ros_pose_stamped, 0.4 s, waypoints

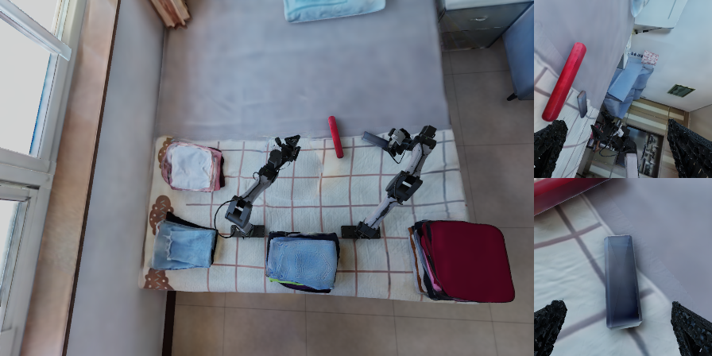R 480 -472 102, 45 53 -72, 83 -55 10, 94. L 445 11 235, 72 -66 -24, 31 -1 95, 93. Camera 3 -7 1459, 21 14 -97, 1 -99 -14
right_pose: {position: {x: 0.4802, y: -0.4717, z: 0.1019}, orientation: {x: -0.809, y: -0.453, z: -0.350, w: 0.134}}
right_gripper: {position: 0.0935}
left_pose: {position: {x: 0.4446, y: 0.0110, z: 0.2355}, orientation: {x: 0.684, y: 0.388, z: 0.191, w: 0.588}}
left_gripper: {position: 0.0927}

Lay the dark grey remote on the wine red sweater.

right_pose: {position: {x: 0.4693, y: -0.4739, z: 0.0863}, orientation: {x: -0.801, y: -0.465, z: -0.328, w: 0.185}}
left_pose: {position: {x: 0.4447, y: 0.0110, z: 0.2356}, orientation: {x: 0.684, y: 0.387, z: 0.191, w: 0.588}}
left_gripper: {position: 0.0928}
